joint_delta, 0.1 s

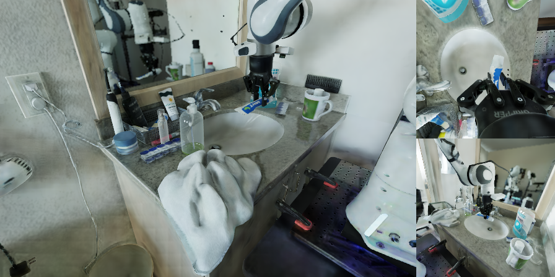R joints -9 -8 -5 -144 -10 134 -91, 432 -125 114, -3 -11 -99, -99 10 2, 31. Camera 68 531 380, 60 -63 -50, -73 -69 -1

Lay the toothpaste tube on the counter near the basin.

R460363459344464543448469
